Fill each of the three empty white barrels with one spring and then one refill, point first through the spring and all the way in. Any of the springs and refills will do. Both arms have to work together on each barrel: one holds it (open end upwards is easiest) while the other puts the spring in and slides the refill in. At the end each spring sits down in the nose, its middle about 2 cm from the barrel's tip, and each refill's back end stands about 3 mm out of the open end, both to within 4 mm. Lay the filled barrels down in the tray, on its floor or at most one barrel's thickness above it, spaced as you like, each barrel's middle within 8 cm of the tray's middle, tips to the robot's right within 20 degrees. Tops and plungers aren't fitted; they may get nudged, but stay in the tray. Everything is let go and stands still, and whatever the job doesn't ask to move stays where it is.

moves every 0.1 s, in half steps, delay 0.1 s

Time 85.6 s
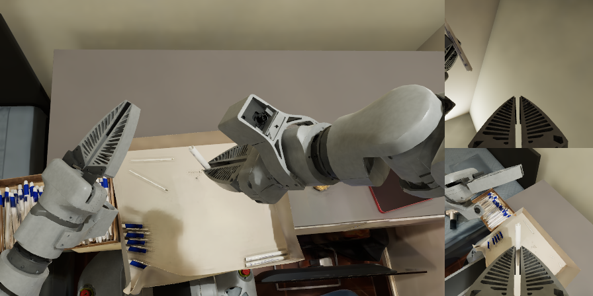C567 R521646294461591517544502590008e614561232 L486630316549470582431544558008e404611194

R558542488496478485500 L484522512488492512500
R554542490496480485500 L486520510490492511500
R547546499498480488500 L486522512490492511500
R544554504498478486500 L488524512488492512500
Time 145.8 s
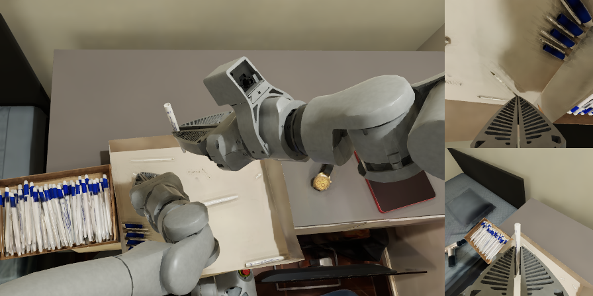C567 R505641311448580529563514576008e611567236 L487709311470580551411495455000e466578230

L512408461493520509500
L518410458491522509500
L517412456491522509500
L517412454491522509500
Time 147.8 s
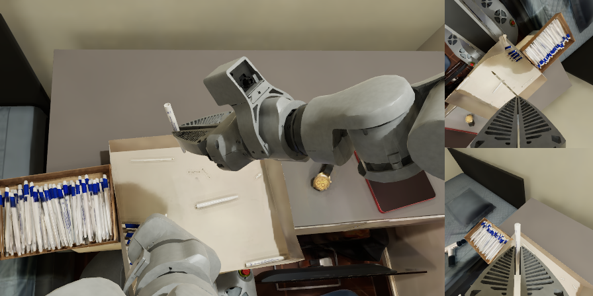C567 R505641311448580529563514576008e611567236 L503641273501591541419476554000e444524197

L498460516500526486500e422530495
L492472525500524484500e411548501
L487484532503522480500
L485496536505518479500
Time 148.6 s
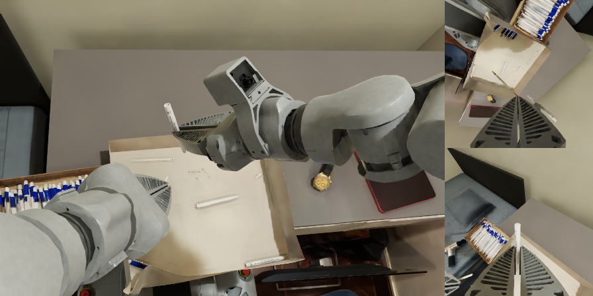C567 R505641311448580529563514576008e611567236 L499635288535583544435487575000e415543194

L484504554514508472500
L482504556516506470500
L482504556516504472500
L480506554516502472500
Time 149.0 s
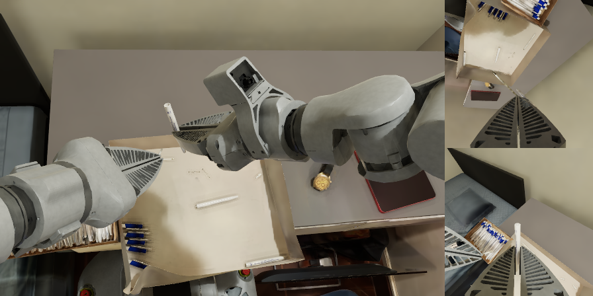C567 R505641311448580529563514576008e611567236 L497636299552569550438490578000e405556190

L480504556518500472500e466570483
L478504553520498473500e472568484
L479510549518498472500
L479502547520496475500
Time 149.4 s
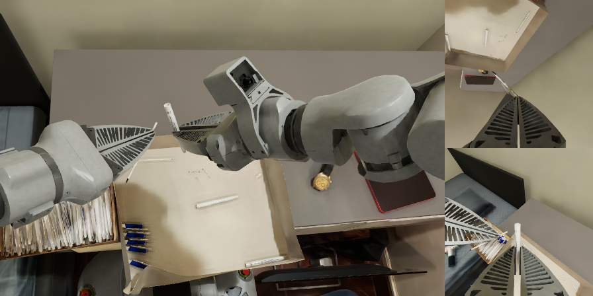C567 R505641311448580529563514576008e611567236 L493636310563551558437491577000e400567188

L479496547520496475500
L480494542520496475500
L480494540522494477500
L483492536522494477500
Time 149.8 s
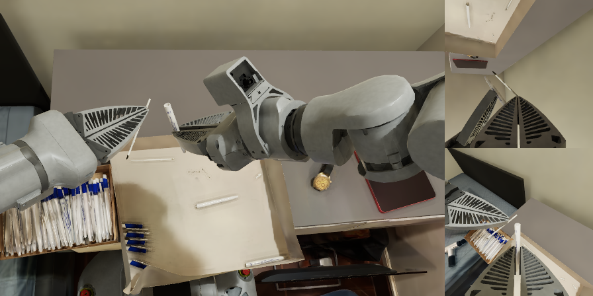C567 R505641311448580529563514576008e611567236 L490634318569531566433491574000e398576189

L483490534522492477500
L487486531522492477500
L492482527522492477500
L495476523522492477500
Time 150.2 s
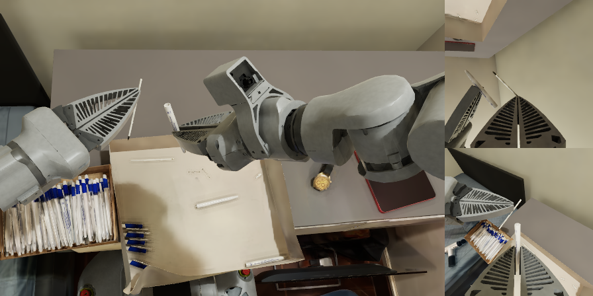C567 R505641311448580529563514576008e611567236 L487631325568509573428491569000e399585193

L495470520521492479500
L498464516521490479500
L500460512521490479500
L503454507522490477500
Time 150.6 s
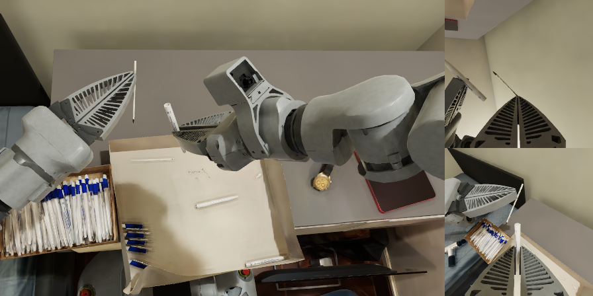C567 R505641311448580529563514576008e611567236 L486625328563488577422493563000e402594197

L504450503522488477500e518552515
L509444495521488479500e516548512
L512450488519488479500
L516446484517488480500
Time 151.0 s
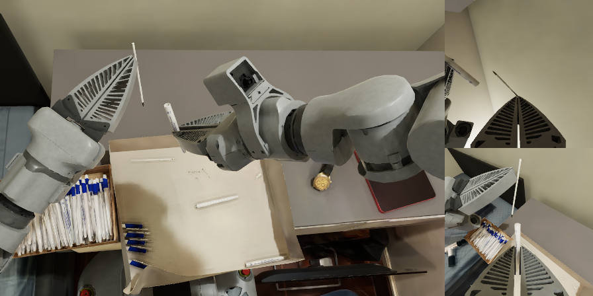C567 R505641311448580529563514576008e611567236 L487614328553468579416496554000e406602200

L521446483515490482500
L518464486510496489500
L513482492505500493500
L508486497505500495500
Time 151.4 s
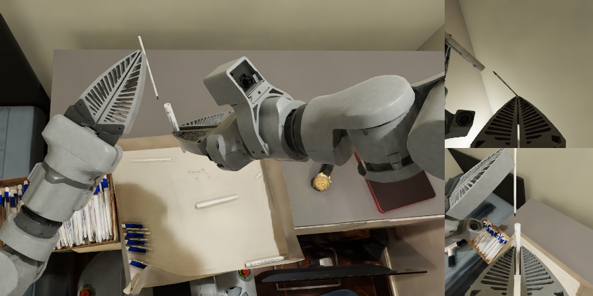C567 R505641311448580529563514576008e611567236 L491608325547459579414499551000e409606202

L504488499
L500490500
L498490500
L496488499
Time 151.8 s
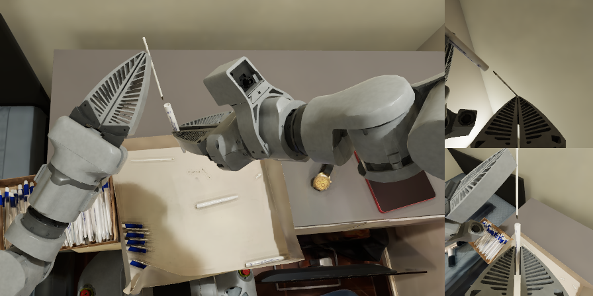C567 R505641311448580529563514576008e611567236 L492608325546458578414500551000e410607203

L498492500
L498494500
L498496500
hold
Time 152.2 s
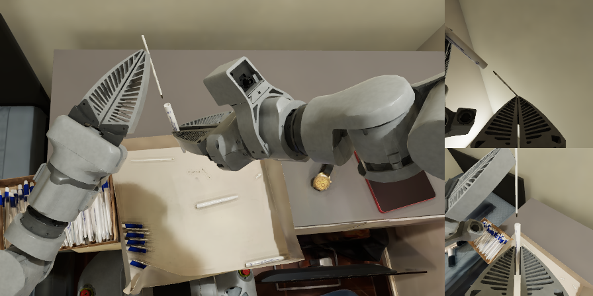C567 R505641311448580529563514576008e611567236 L492607325546457578414500551000e410607203

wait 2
L498504500497498493500
L498510500492496487500
L505516497494498489500
L507516495
L507516495
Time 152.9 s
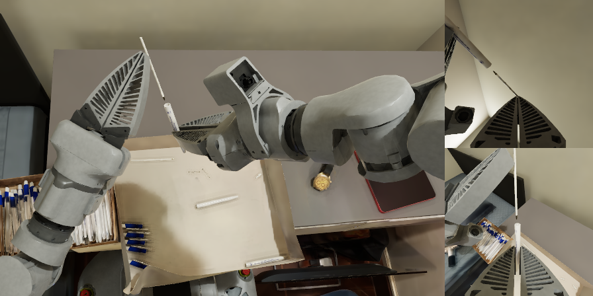C567 R505641311448580529563514576008e611567236 L491608325542457580413506549000e410609203

L507518493
L509524491
L511528492
L514536488
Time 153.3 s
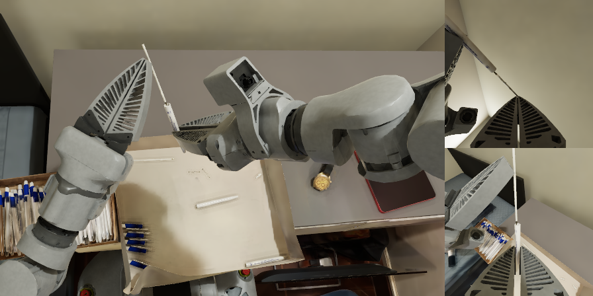C567 R505641311448580529563514576008e611567236 L492611323542456580413506549000e411611203

L516542484
L519546483
L519546483
L517546482
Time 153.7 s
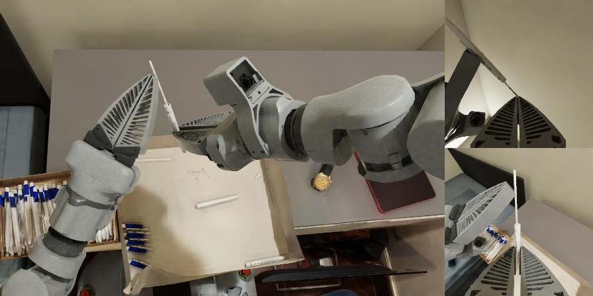C567 R505641311448580529563514576008e611567236 L495617320542456580413506549000e413615204

L517546482
L514536488
L511526492
L507516495498500500514e501514492
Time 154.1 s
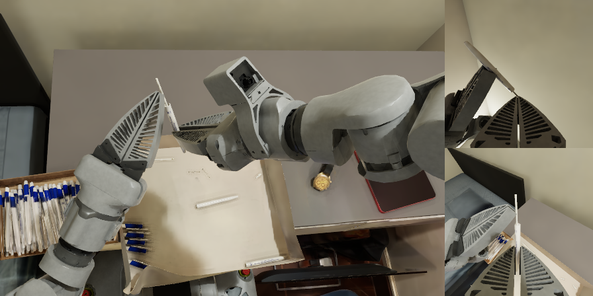C567 R505641311448580529563514576008e611567236 L497622318542457580413506549000e415619203

L505512497498500500508e499512492
L507514497
L506510499
L504506499
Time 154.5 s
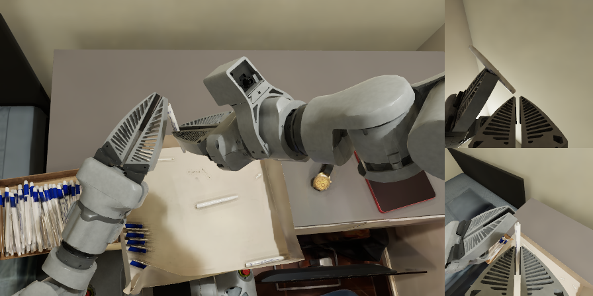C567 R505641311448580529563514576008e611567236 L497623318541457580413507549006e415620203

L504506499
L504504499
hold
hold
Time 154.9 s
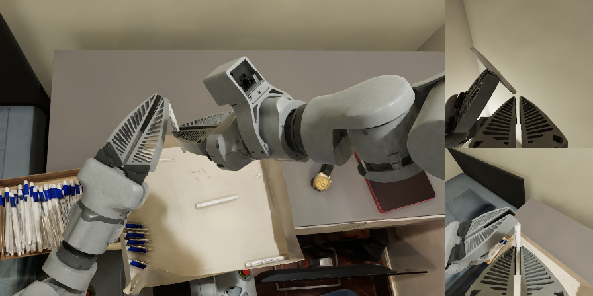C567 R505641311448580529563514576008e611567236 L498624317542457580413507549006e414620202

L495496495
L491492491
L476484484
L467476479
L476486486
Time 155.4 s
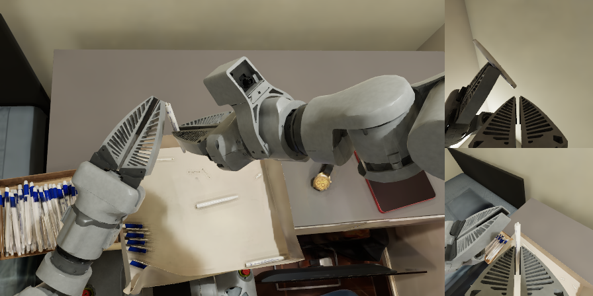C567 R505641311448580529563514576008e611567236 L495621314542457580413507550006e412618200

L488496496
L496502501
L496502501
L496502501
L496502501
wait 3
R513504492499494496500 L489504494496498501500
R525508483499488490500 L477508489493496503500
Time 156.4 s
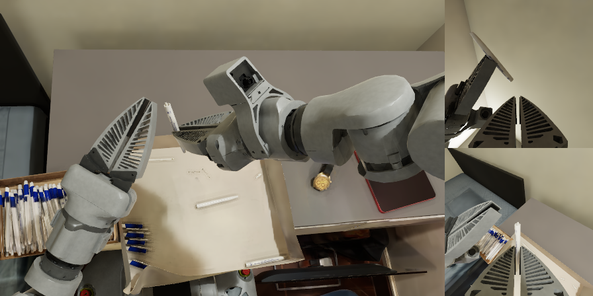C567 R505642310448581528562513577008e611566236 L493621313542458581413507549006e409616198

R544514474500482484500 L471520494489496504500
R557522466501480482500 L467532503487494506500
R555522468500482484500 L469532508487494504500
R555528472498482484500 L470534512485494504500
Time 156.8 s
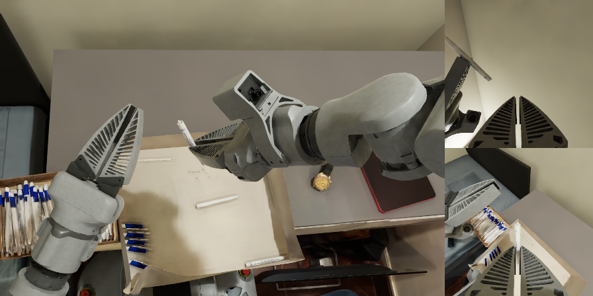C567 R515646304454586522553506585008e612565234 L487626313540466585411508545006e405613194

R559536472499478482500 L471538516483492506500
R552532477498482484500e508510497 L478532513487494504500
R547536481498482484500e502512502 L478532515487494504505
R551550481497480481500 L475538517483492506505
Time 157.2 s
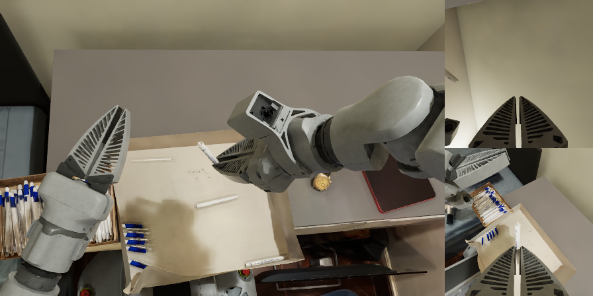C567 R525652301462591516541500591008e614565234 L482633316537476590409509540007e403610192

R543548482496482483500 L480528513487494504500
R534546489496480483500 L480526511487494504500e490494484
R536556491497478479500 L480532513483492504500
R529548494498484484500 L483534508485494504500
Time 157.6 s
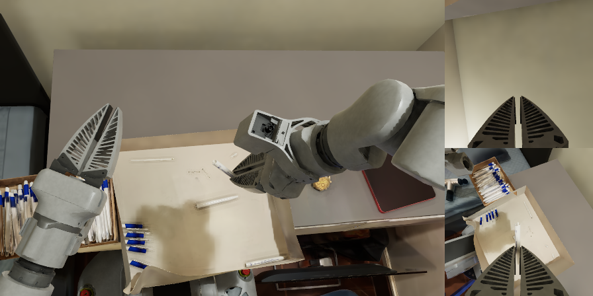C567 R534662298473596510527498596008e612566235 L478639319533487594407510534010e401607190

R525550498498482484500 L482526510487494504500
R528562502497478479500 L480524513485492504500
R520554501496482483500e473522520 L486520510487494504500
R512558502498484484500e467528521 L487518508487494504500
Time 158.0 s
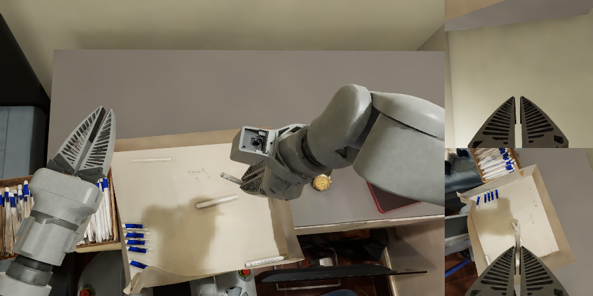C567 R539672299484599506514496599008e606568238 L474644321529497596405509529010e399605188

R514570504499482480500 L483522508483492504500
R512562500497484481500 L485516506487494504500
R504560501499482480500 L487514504487494504500
R503570505501480476500 L483518506483494504500
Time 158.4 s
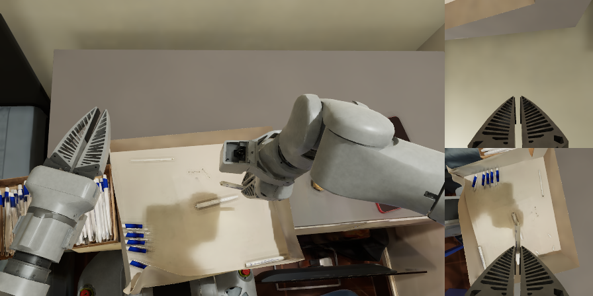C567 R542684300497600505503495600008e598572242 L471649322524507597403509523010e398602187

R498562500499484480500 L489510504488496502500
R492562497499486480500 L485506506489494504500
R488570498501482476500e429552518 L483512506485492504500
R491558493501486480500e442548512 L487504504488494502500
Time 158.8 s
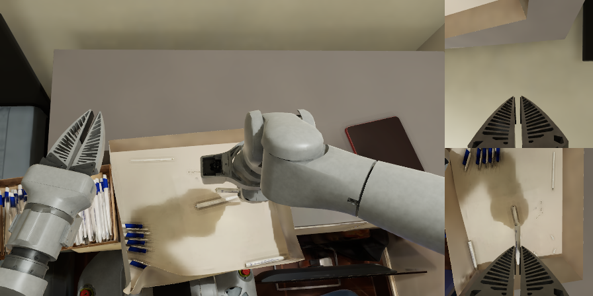C567 R541696301512599507490494599008e586578246 L468653323519518596402509518010e398598187

R482558483503488478500 L488504502489494504500
R476562482508486473500 L486508502485492506500
R478556483505488479500 L490506503487494504500
R481552479505490480500 L489502504487496504500
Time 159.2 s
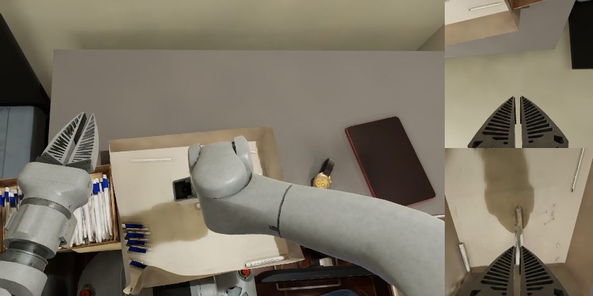C567 R537707298526596511481494598008e572587247 L464655323514528595401507512010e397595187

R485552480507492479500 L483512504483494504500
R487538480504494486500 L490502503490496503500
R494526489503496492500 L492506503490494503500
R502522498503498494500 L484516502483492504500
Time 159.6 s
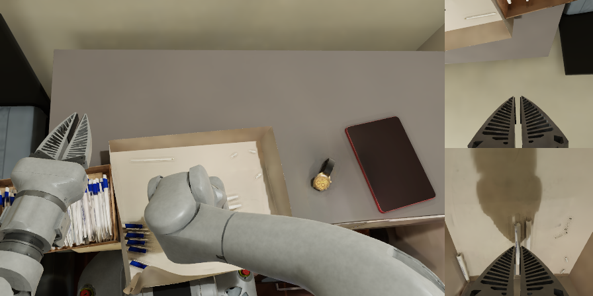C567 R535714295534593515477492597008e562594245 L460659323508538592400505507010e398591188

R502520498 L483516506483494506500
R502512500 L485512508487496506500
R504508503 L489512508489496504500
R504506503 L495506505492498501500
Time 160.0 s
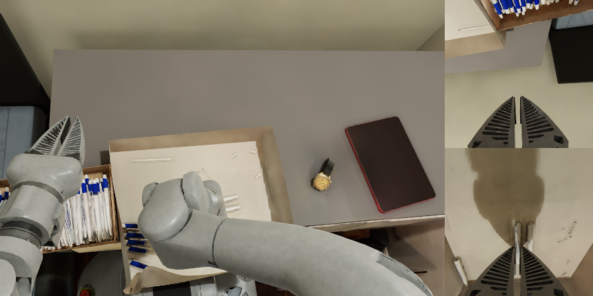C567 R534717295535592516476493597008e561596245 L456663323503548588400502502010e398589190

R504504503 L497504506494498499500
R501504504 L497504506496498501500
R501504504 L497504506496498501500
R502504502 L499504504496498499500
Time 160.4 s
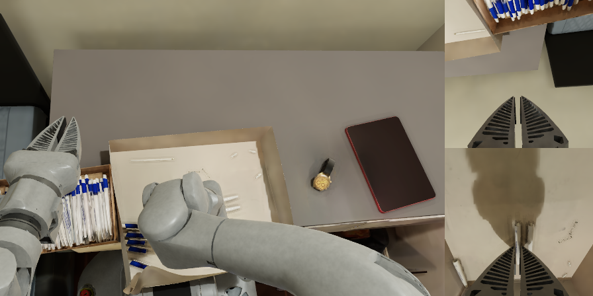C567 R535717295535592516476492597008e561597245 L454665324501551586400501500010e399588192

R502504502 L499504504496498499500
R502504502 L502504502
R502502500500498500514 L501502504496500501500
R502502500500498500507 L501502504
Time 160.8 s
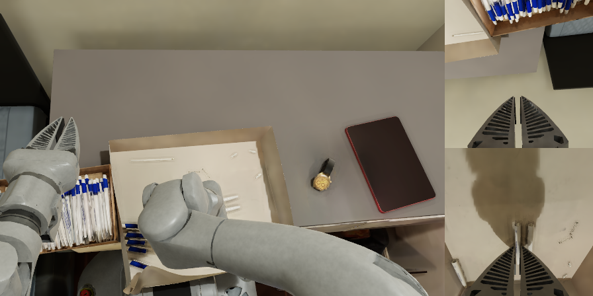C567 R535718295535592516476492597012e560597245 L453666324499553585400500499010e400588193

L503498505
Re494490499 L506498501
Re494490499 L508498501
R496496501 L508498501
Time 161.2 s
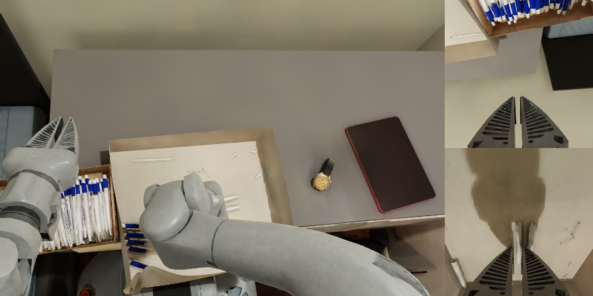C567 R535718295536592517475492597016e560597245 L453666324499554584400499499010e400588193

L508498501
L504498501
hold
hold
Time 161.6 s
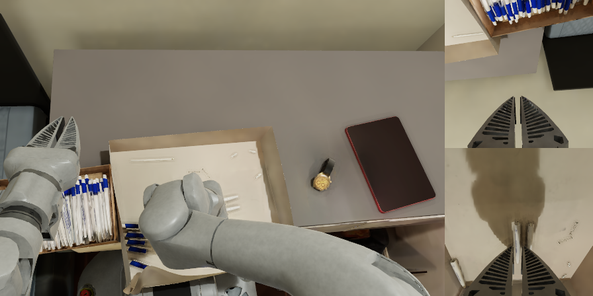C567 R535718295535592516475492597016e560596245 L453666325499554584400500499010e400588194

hold
hold
hold
hold
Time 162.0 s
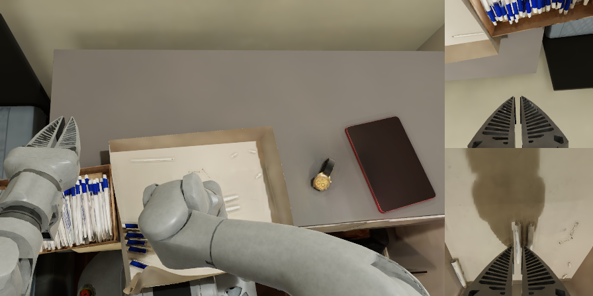C567 R535718295535592516475492597016e560596245 L453666325499554584400500499010e400588194

R502496500
R500492500
R500484498
R502474498
R505468497498494502500
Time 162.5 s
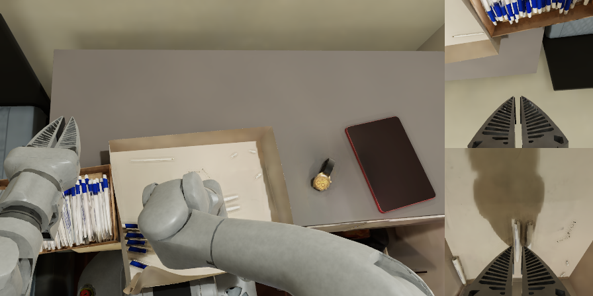C567 R535715295535592517474492596016e561593245 L453666325499554584400500499010e400588194

R505468493495488503500
R504476488491478507500
R508484489488468510500
R513492492487464508500
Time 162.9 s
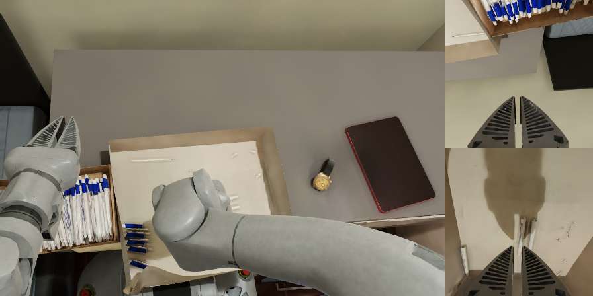C567 R536711293529594516460497592016e568585247 L453666325499554584400500499010e400588194

R513496492487466508500
R512498490487466506484
R514498490487466506484
R512498490487464506500
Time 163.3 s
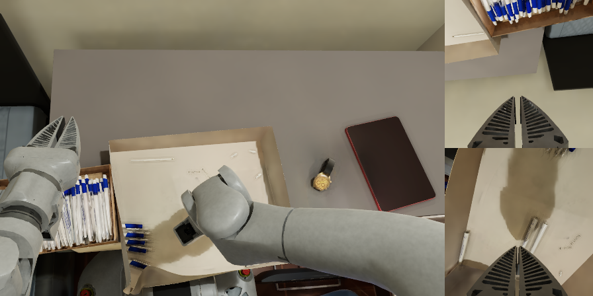C567 R538711291521597514439502579000e578578247 L453666325499554584400500499010e400588194

R513496492487464504500
R514494490487464504500
R514494490487464504500e541496494
R516492488487466504500e541498494
